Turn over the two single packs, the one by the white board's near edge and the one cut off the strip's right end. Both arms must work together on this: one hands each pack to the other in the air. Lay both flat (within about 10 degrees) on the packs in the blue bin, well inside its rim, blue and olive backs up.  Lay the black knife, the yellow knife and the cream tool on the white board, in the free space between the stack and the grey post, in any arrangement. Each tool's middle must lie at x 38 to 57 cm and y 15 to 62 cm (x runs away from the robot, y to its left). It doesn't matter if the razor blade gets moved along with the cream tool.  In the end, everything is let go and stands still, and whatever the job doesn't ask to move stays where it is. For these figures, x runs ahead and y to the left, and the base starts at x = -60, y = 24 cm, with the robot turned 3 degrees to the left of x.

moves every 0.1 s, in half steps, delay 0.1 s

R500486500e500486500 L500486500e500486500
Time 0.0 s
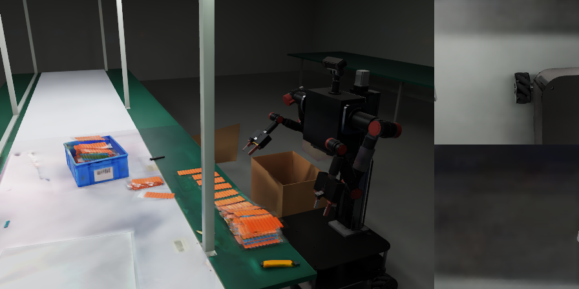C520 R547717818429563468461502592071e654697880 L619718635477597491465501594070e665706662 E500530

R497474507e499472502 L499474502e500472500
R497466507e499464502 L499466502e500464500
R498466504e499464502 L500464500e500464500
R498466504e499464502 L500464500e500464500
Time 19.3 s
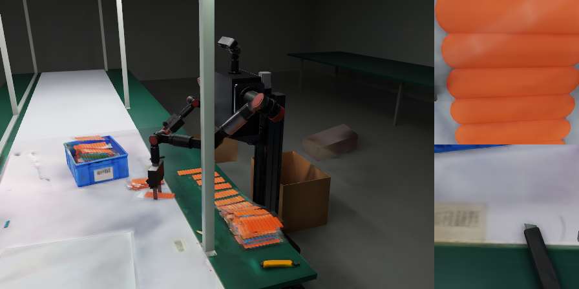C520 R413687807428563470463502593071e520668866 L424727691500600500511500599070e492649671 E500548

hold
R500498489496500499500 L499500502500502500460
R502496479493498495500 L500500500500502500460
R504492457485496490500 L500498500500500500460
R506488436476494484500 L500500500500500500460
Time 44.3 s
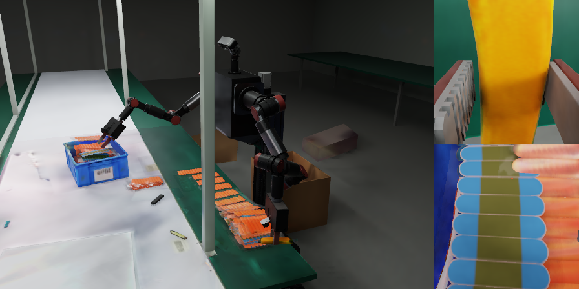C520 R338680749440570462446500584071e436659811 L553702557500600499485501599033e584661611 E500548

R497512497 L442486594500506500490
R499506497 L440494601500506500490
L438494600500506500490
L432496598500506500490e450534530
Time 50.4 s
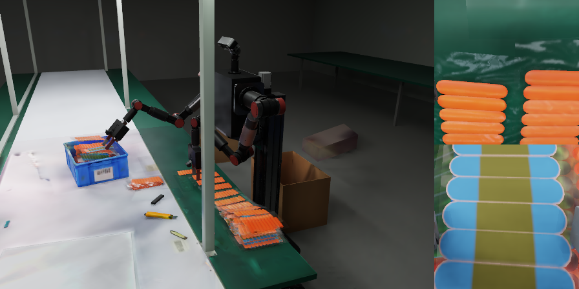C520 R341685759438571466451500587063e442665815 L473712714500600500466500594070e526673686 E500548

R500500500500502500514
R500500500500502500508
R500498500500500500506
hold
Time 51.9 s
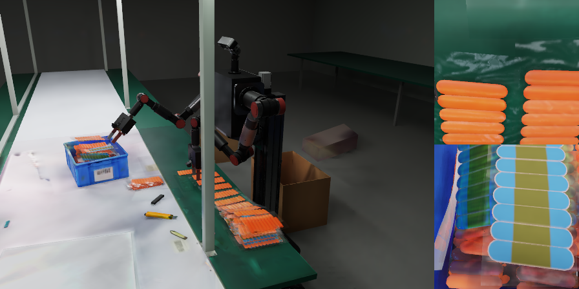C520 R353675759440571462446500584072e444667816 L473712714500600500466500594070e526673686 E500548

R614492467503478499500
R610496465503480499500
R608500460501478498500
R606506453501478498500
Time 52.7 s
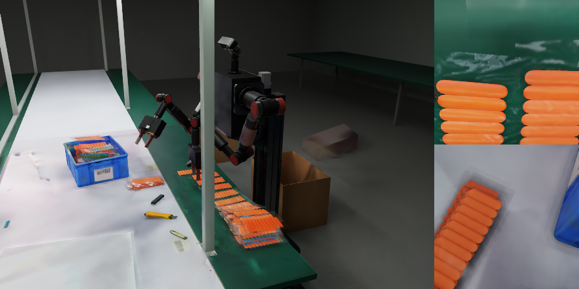C520 R399677740457573447422499563072e462676813 L473712714500600500466500594070e526673686 E500548

R597526437503482499500
R589524442501484498500
R581522446501486498500
R558514462500490500500
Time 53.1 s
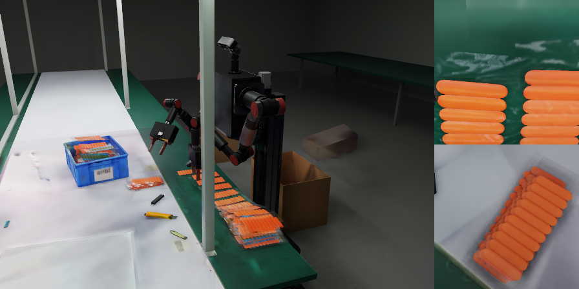C520 R419683727464574443415500553072e472678810 L473712714500600500466500594070e526673686 E500548

R535508477
R515504489
hold
hold
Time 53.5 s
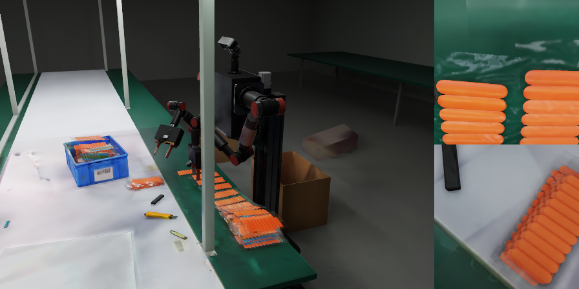C520 R425685723466574442414499551072e476679810 L473712714500600500466500594070e526673686 E500548

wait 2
B499495500
B499490500
B498485499
B498482499
B497482499
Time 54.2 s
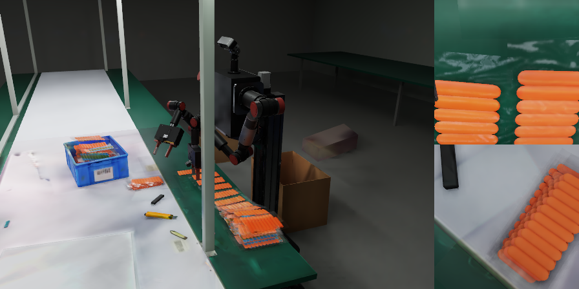C520 R425685725466574442414500551072e475679811 L472712717500600500466500594070e525673688 E500548

B497482499
B497482499
B497481499
B497481499
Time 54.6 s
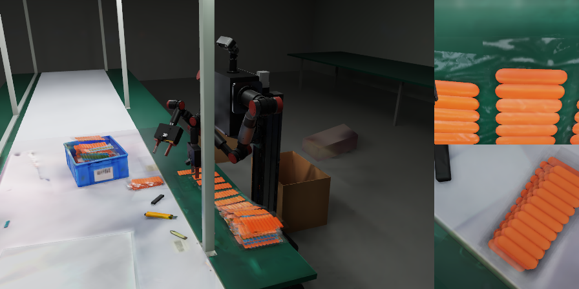C520 R424685730466574442414500551072e474679816 L471712721500600500466500594070e524673693 E500548

B497481499
B497481498
B497482498
B497482498
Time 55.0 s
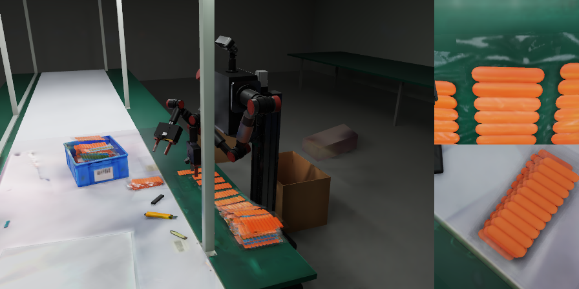C520 R422685735465574442414500551072e473679821 L470712726500600500467500594070e523673698 E500548

B497482498
B497481499
B497481499
B497481499
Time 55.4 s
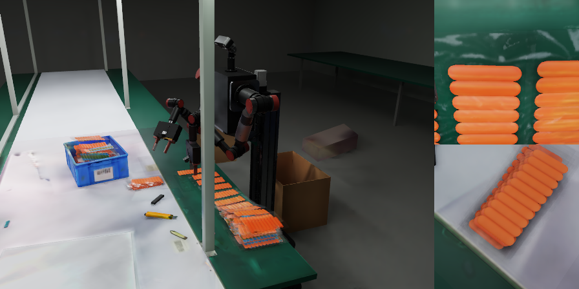C520 R421685740465574442414500551072e472679826 L468712731500600500467500594070e521673703 E500548

B497481499
B497481498
B497481498
B497481498
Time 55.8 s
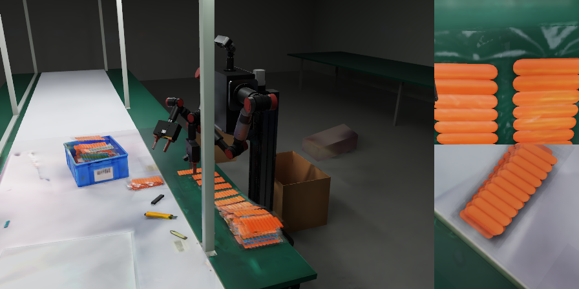C520 R420685745465574442414500551072e471679831 L467712736500600500467500594070e520673708 E500548

B497482498
B497482499
B497482499
B497481499
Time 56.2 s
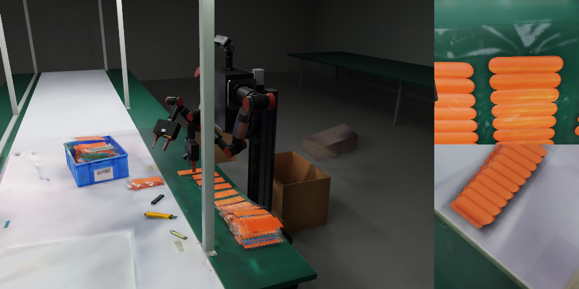C520 R419685750465574443414500552072e470679836 L466712741500600500467500595070e519673712 E500548

B497481498
B497481498
B497481499
B497481499
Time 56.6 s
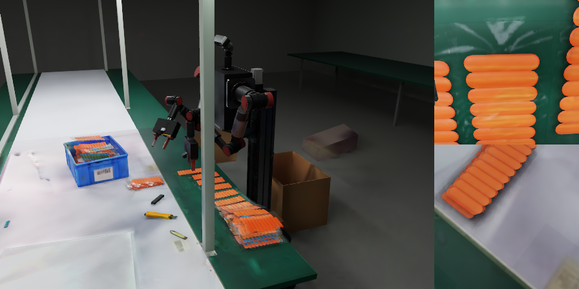C520 R417685755465574443414500552072e469679841 L465712746500600500468500595070e517673717 E500548

B497481498
B497482498
B497482498
B497482499
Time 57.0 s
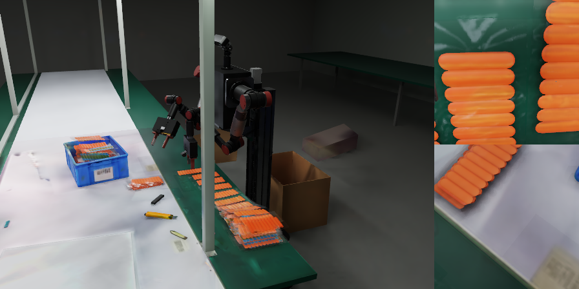C520 R416685761465574443415500552072e468679846 L463712751500600500468500595070e516673722 E500548

B497481499
B497481498
B497481498
B497481498
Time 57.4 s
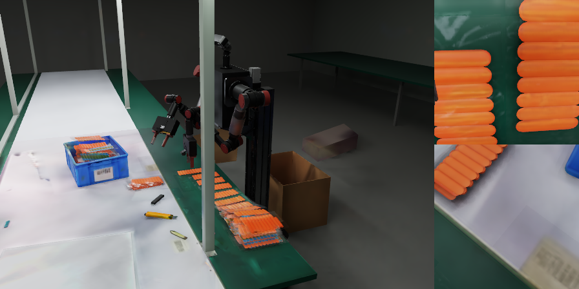C520 R415685766465574443415500552072e467679851 L462712756500600500468500595070e515673727 E500548

B497481499
B497481499
B497482499
B497482499
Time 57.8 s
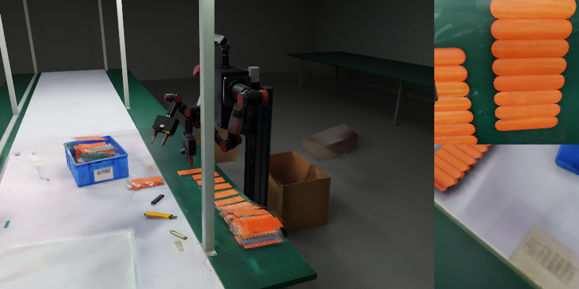C520 R414685771464574443415500552072e466679856 L461712761500600500468500595070e514673732 E500548

B497487499
B498491499
hold
hold
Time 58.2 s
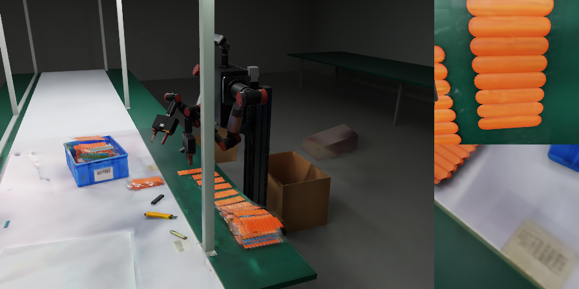C520 R413685775464574443415500553072e466679860 L460712765500600500468500595070e513673736 E500548

hold
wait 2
L500504500
L500510500
L500526500
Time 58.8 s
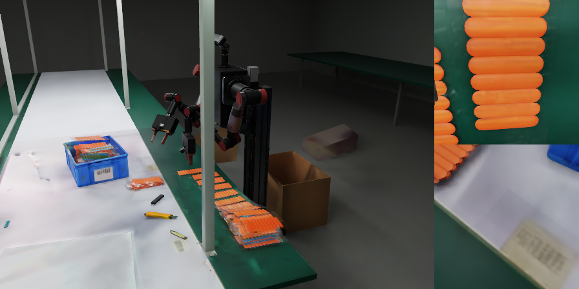C520 R413685775464574443415500553072e466679860 L460712766500600500469500595070e513673736 E500548

L500540500
L500544500
L500544500502500501500e526508503
L500530500e524504511
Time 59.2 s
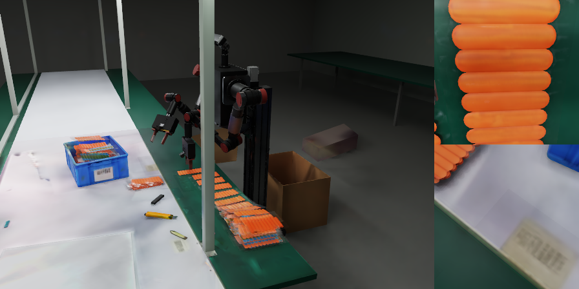C520 R413685775464574443415500553072e466679860 L460720766499600500468499595070e515674734 E500548

L502518501
L500508500
hold
hold
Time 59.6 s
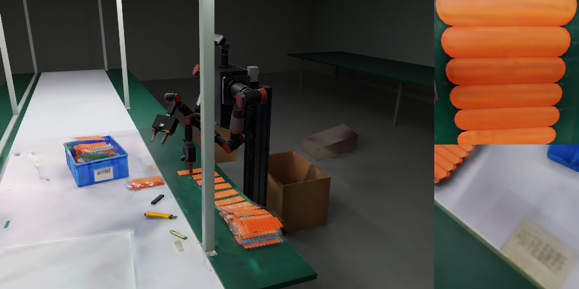C520 R413685775464574443415500553072e466679860 L460724766500600501468499595070e518675735 E500548

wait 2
L501502498
L499508497
L498512499
L500510500e510498512
L500508500e512498515
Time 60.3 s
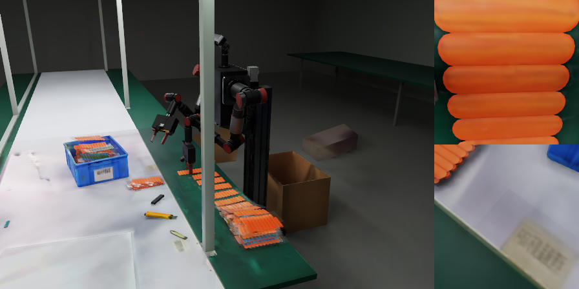C520 R413685775464574443415500553072e466679860 L460726765499600501468499595070e519675735 E500548

L502504501
hold
hold
hold
R500498500498500495500 L500500500500500500460
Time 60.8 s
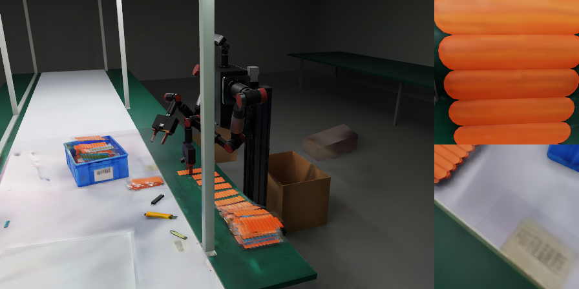C520 R413685775464574443415500553072e466679860 L460727765499600501468499595070e520675736 E500548

R499496497495500492500 L500500500500500500460
R498492493488502487500 L500498500500500500460
R499490491480506480500 L500500500500500500460
R497490490477508475500 L498490499500500500460
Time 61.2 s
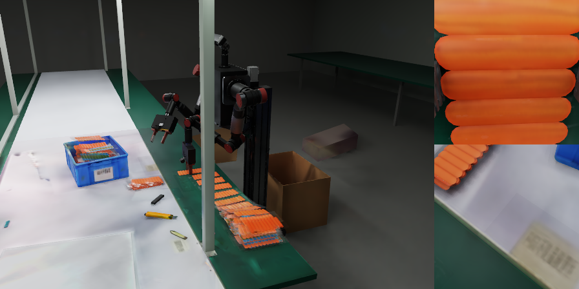C520 R413683774469572438416509553072e466679860 L460727765499600501468499595063e520675736 E500548

R498488489476508472500 L496480499
R498488489474508472500 L488460498502500501490e489488517
R498488489474506472500 L482442496504500501490e481484519
R496486488473506473500 L465440490516496508490
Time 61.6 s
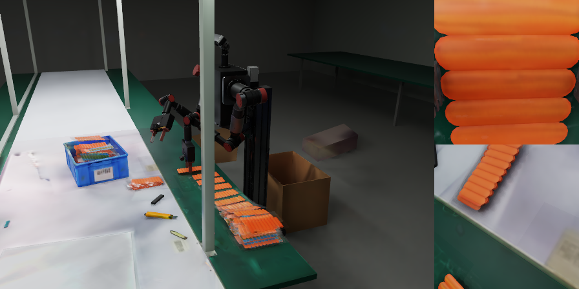C520 R413681771479565427423535554072e469679859 L459722765500600501468499595063e519674737 E500548

R496486488473508473500 L450442484528494516490
R498486489474508472500 L440446478537492522490
R498486489474508472500 L434448476545492523490
R496486488474508472500 L430446475547490523490
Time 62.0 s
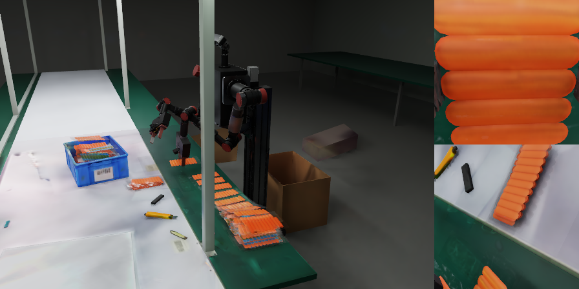C520 R412679769487553416436560548072e473679858 L447709761487596525466472590063e516674735 E500548

R495486490475506474500 L430446475544490524490e493508461
R495484490474508472500 L429444474546490525490e492508459
R497484490474508472500 L430444470546490525490
R498486489473508473500 L432444476544492524490
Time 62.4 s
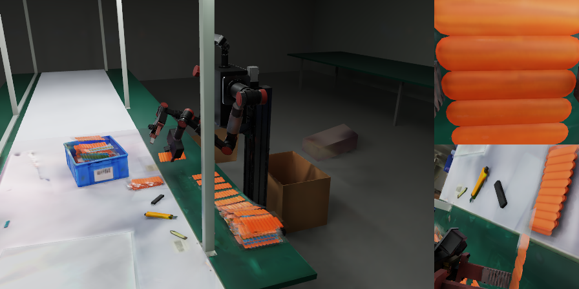C520 R411676766492539408453579538072e477678855 L432697756468578554468437571063e515675729 E500548

R496486488472508471500 L431442473546492525490
R495486490474506472500 L431442473547490523490
R495484490473508473500 L431444473547490523490
R495484490473508473500 L429442472546490525490
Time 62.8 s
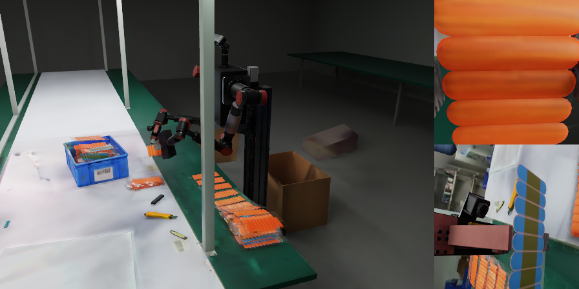C520 R410673763493522403473593523072e481677852 L417685750451547573479412543063e512675725 E500548

R495484490474508472500 L430440470547490523490
R495486492475508474500 L436444473545492523490
R495488492477506477500 L439448474541492521490
R495490496483504483500 L458462481529494515490
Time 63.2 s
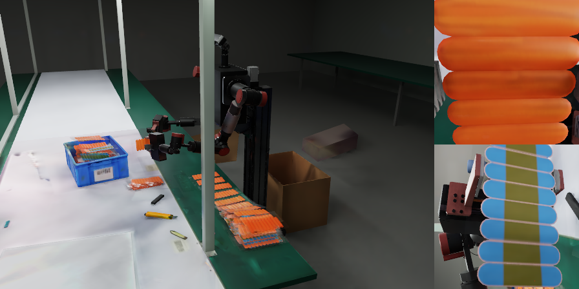C520 R410670761491506401492599507072e485675849 L403674744441512580494401510063e508673721 E500548

R496492499491504490500 L476476489516496510490
R498496499496502494500 L489490496507498505490
L496496499
hold
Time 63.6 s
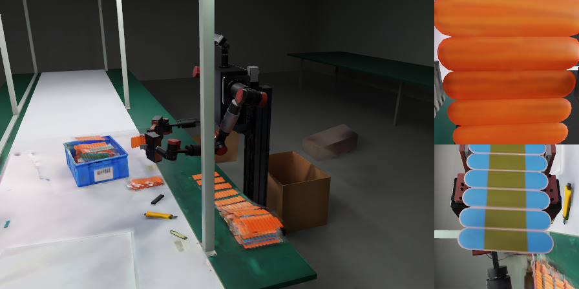C520 R409669760489501401499600501072e487674847 L398670742438499579500400499063e505672719 E500548

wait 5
R498498493
R498500487
R496498475
R493498466501500498500
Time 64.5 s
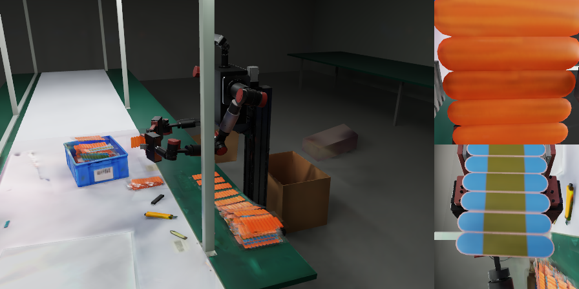C520 R408670759488500401500600500072e486673846 L398670742438499579500400499063e505672719 E500548

R493498472
R497498480
R499500491
hold
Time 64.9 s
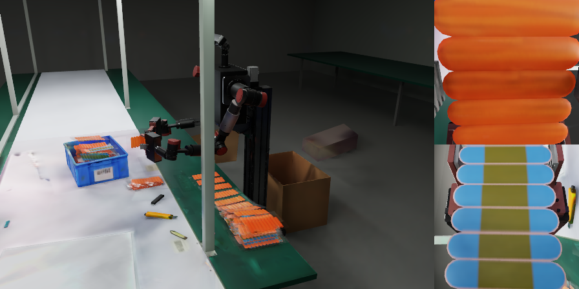C520 R407670754488501401501600500072e485672844 L398670742438499579500400499063e505672719 E500548

hold
hold
R497498490
R496498482
R496498475
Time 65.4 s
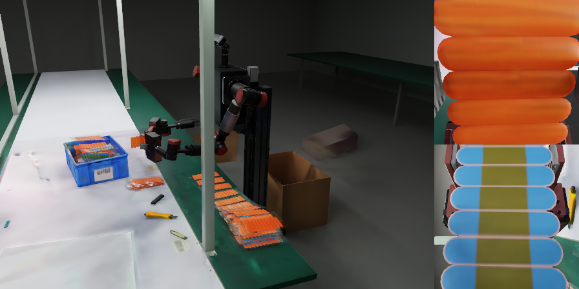C520 R407670752488501401501600500072e484672843 L398670742438499579500400499063e505672719 E500548

R498498471
R499500480
R498500487
R500498494502500501460
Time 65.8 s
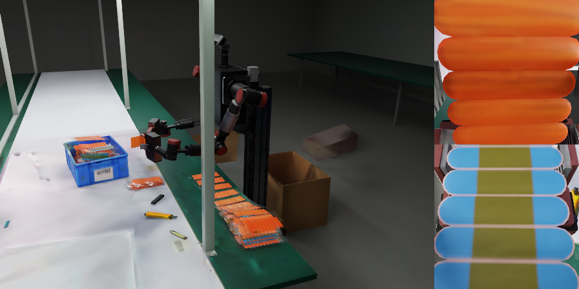C520 R406670748488501401501600500072e483671841 L398670742438499579500400499063e505672719 E500548

R501498498502500501460
R500500500500500500460
R500500500500500500460
R500498500500500500460
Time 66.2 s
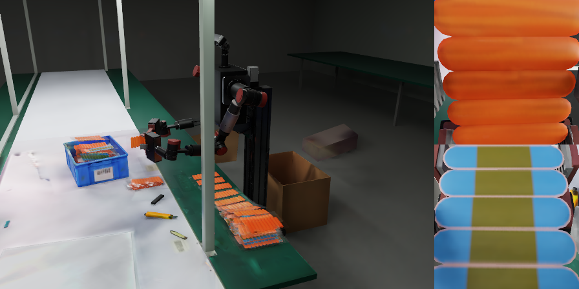C520 R407670747488501401501600501063e483671841 L398670742438499579500400499063e505672719 E500548

hold
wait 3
L500498500500500500514
L500498500500500500508
L500500500500500500505
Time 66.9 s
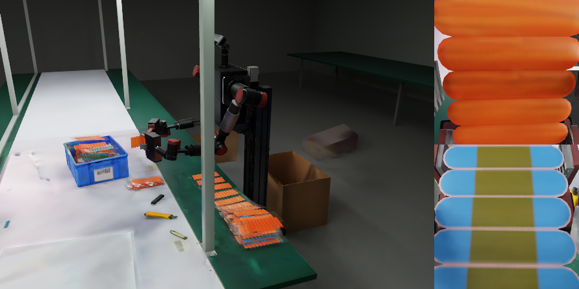C520 R407670747488501401501600501063e483671841 L398670742438499579500400499068e505672719 E500548

hold
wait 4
R490500505505502504490 L505500491
R482498508511502506490 L512500485
R462496516522502514490 L526498469
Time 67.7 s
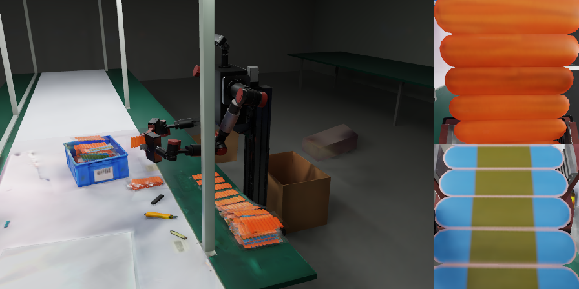C520 R406669747488503401500600503063e482671841 L399670741438499579500400499071e505673719 E500548

R445494523534502523490 L536498453
R435496528541504528490 L544502448
R427492531544504531490 L549500445
R427492531542504530490 L552500451
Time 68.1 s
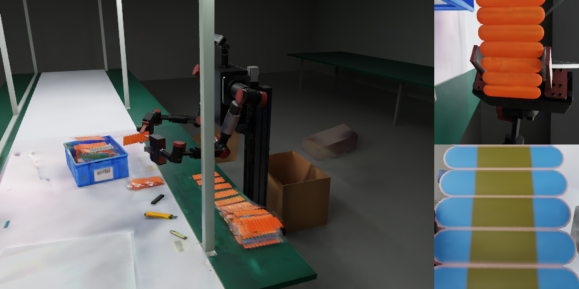C520 R394669752483526405484594529063e470671843 L407669732438499579501400499071e509675715 E500548

R425490532544504533490 L555502454
R426492533542502530490 L551502463
R424490534544504531490 L549500464
R424490534544504531490 L535500474
